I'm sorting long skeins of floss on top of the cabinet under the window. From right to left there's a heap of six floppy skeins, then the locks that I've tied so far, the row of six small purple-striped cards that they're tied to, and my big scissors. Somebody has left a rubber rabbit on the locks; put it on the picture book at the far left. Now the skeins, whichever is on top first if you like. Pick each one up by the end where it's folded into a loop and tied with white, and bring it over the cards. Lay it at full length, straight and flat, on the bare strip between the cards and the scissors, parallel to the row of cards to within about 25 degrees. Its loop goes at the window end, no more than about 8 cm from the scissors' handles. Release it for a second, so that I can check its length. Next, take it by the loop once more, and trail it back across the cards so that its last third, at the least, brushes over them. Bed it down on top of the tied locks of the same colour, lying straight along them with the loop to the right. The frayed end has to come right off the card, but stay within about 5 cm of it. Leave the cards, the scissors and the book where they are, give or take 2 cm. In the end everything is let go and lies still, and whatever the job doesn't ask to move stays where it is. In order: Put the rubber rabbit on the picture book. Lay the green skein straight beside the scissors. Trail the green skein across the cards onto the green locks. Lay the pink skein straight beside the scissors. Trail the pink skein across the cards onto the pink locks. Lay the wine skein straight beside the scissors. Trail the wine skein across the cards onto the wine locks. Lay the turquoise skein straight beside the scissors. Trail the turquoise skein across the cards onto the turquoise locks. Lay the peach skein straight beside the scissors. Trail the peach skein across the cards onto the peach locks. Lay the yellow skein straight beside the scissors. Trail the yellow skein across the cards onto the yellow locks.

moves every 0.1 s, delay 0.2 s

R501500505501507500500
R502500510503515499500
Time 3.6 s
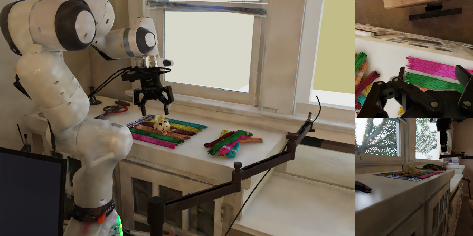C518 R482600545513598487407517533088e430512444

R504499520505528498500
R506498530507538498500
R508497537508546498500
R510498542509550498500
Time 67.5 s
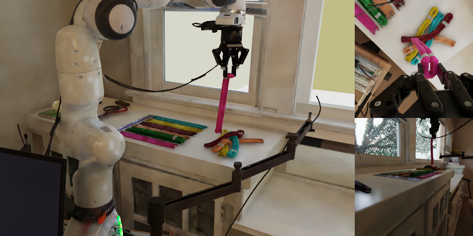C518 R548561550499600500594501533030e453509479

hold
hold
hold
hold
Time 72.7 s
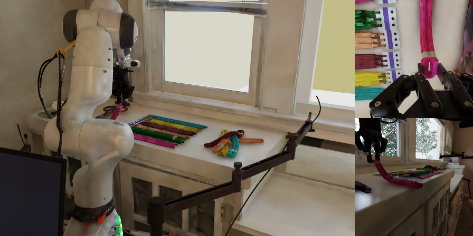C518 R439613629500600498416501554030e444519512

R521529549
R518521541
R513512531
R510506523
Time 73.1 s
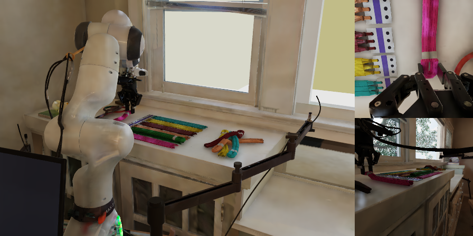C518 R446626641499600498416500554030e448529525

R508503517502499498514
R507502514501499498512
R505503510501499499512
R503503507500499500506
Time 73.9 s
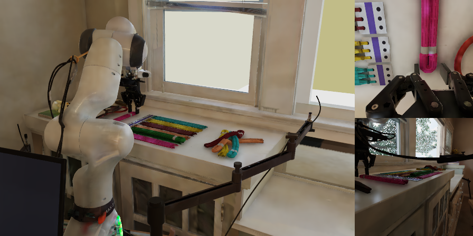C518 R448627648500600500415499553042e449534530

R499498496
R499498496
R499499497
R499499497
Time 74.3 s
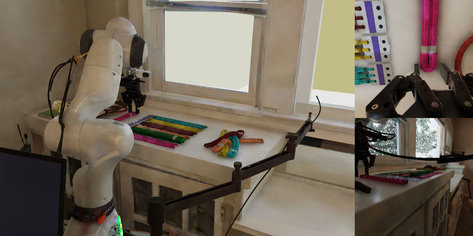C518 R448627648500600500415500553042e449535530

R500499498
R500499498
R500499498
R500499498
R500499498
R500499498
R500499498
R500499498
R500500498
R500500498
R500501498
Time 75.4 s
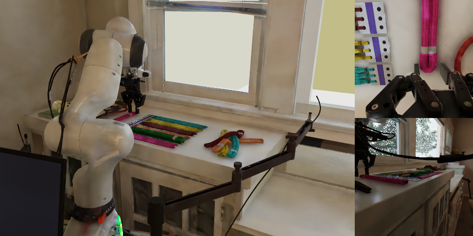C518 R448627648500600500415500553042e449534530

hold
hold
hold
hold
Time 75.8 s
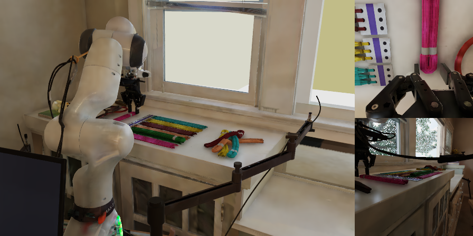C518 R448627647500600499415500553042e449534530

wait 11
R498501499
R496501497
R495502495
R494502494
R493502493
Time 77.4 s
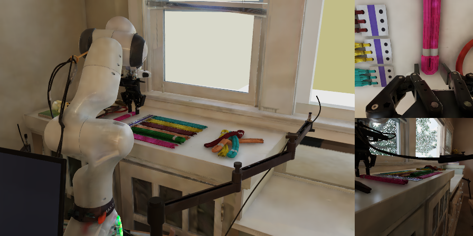C518 R448628646500600499415500553042e449534529

R493501492501501500500
R494500494
R495500496
R496499499501502500460
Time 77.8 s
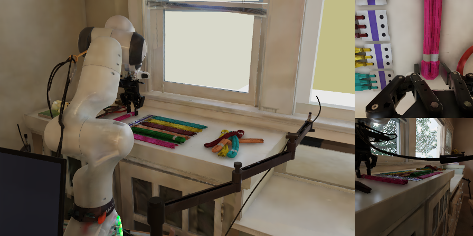C518 R447628645500600499415500552042e449532528

R497499500501502500460
R497500501501502500460
R497500501501502500469
R497500501500501500469
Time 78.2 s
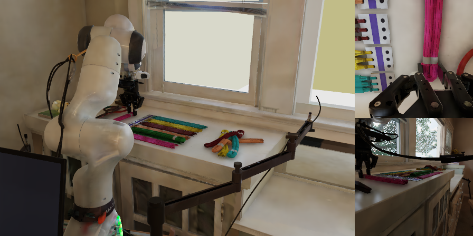C518 R447628644500600499415500552031e449531527

R498500501500501500469
hold
hold
hold
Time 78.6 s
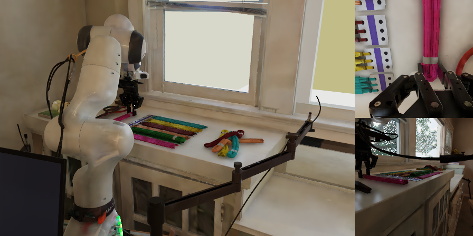C518 R446628644500600500416500554031e448531527

hold
R499488500
R499477499500501500490
R493459488500512500490
R486446477499523500490
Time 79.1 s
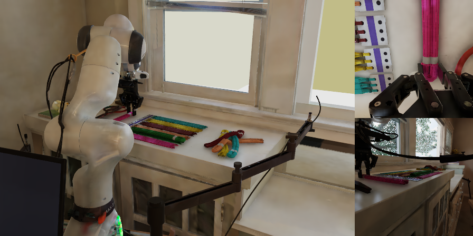C518 R446628644500600500416500554031e448531526

R479440461498534500490
R474440449498542500490
R473443441497546499490
R474446437497549499490
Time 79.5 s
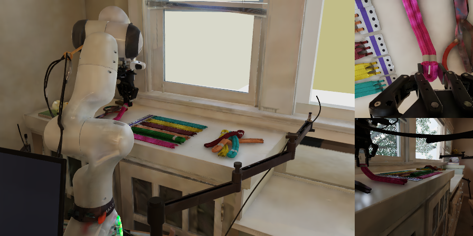C518 R441614641499600502431498572031e446525520

R475447436497550499490
R476448437497550500490
R476449438498550500490
R476449439498550500490
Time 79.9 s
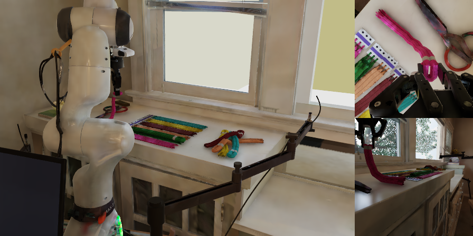C518 R431596626500600502474498597031e441515505

R477452443498548500490
R477454446498545500490
R482463456498537500490
R486472464498529500490
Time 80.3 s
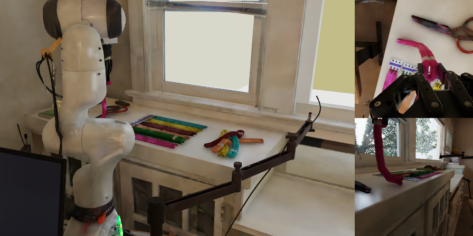C518 R423581611500600502524498597031e437510490

R492484477498518500490
R497494487498510501490
R499499493497504501490
R500501496497502501490
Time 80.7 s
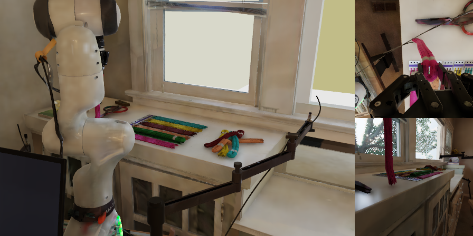C518 R418572601501600502551498586030e436508481

R500500497
R500499497
R500498498
R501498500
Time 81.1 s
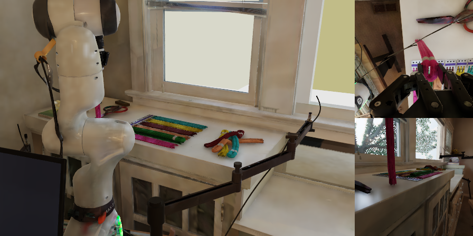C518 R418573600500600501553499585030e436508480

R501497501
R501497502
R500497503
R499499503
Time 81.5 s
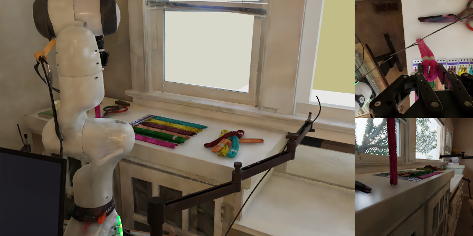C518 R418572599500600500553500585030e436508480

R499500503
R499501502
R499502502
hold
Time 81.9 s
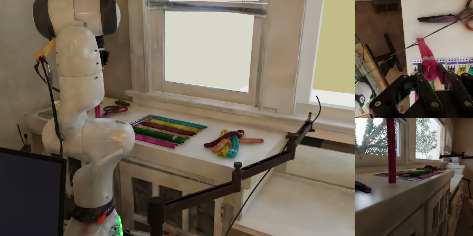C518 R418572600500600500553500585030e436508481

hold
hold
hold
hold
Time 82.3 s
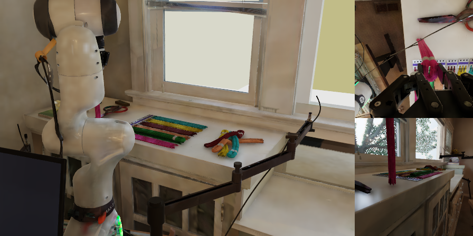C518 R418572600500600500553500585030e436508481

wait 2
R511503493
R521507487
R531514480
R538520473
R540524470
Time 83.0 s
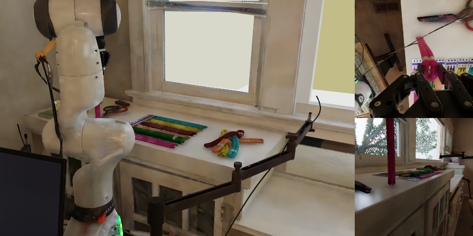C518 R420573600500600499553501585030e436508481

R537529470
R534533472504500500490
R531537473504500500490
R522529479504500500490
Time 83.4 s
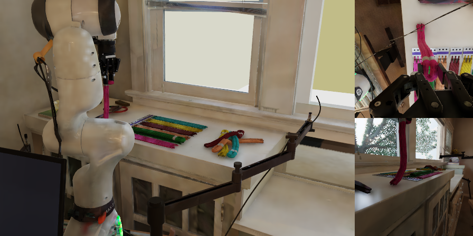C518 R433580592500600496553503585030e437507475

R522529479504500500490
R524530479505500500490
R528533478505500500490
R523527481505500500490
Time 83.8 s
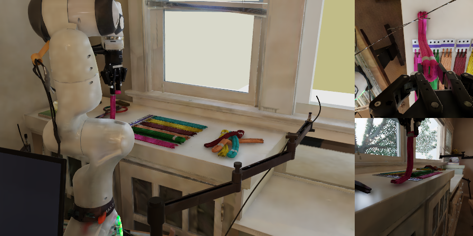C518 R439588588500600496553503585030e437507471

R524528480504500500490
R525529479504500500490
R528533477504500500490
R523526481504500500490
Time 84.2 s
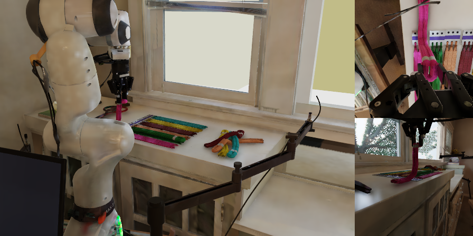C518 R446596583500600496553503585030e437507468

R524527480505499499490
R525527479505499499490
R530530477505499499490
R524524480504499498490
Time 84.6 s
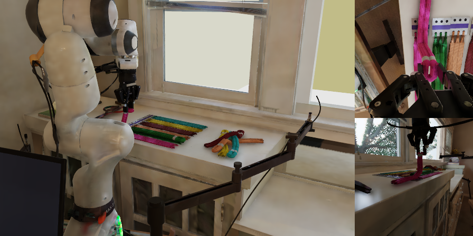C518 R453605578499600496553504585030e437507466

R528522478504499498490
R531521477504499498490
R536522474504499498490
R529517478504499498490
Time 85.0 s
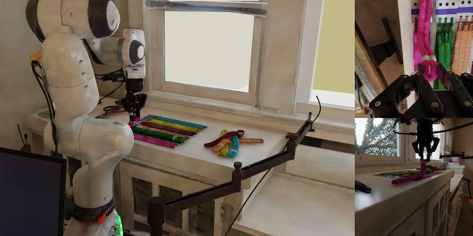C518 R460612574498600497553504585030e438507464

R531515477504499497490
R533513475504499497490
R538514472504499497490
R530511477504499498490
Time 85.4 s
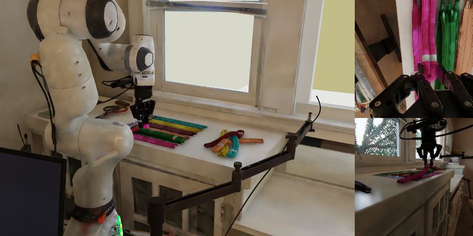C518 R469617568498600497553504584030e438507463

R531511476503499498490
R532510475503498497490
R536511473503498497490
R529509478504499497490
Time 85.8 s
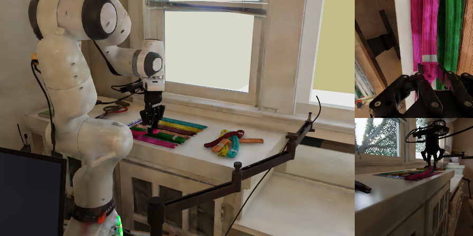C518 R479620562498600497554504584030e438507462

R526509479504499498490
R523508481503498497490
R522508482503498497490
R520508483503498497490
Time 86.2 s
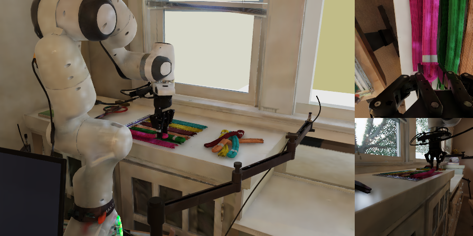C518 R489623556498600497554504584030e439507461

R515507487503499498490
R512506488503499498490
R510506490503498497490
R510506491503498497490
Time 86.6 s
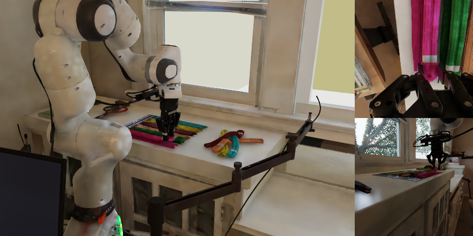C518 R493624553498600498554503584030e439507461

R509507491503498497490
R509507491502499497490
R510507491502499497490
R508506493502499498490
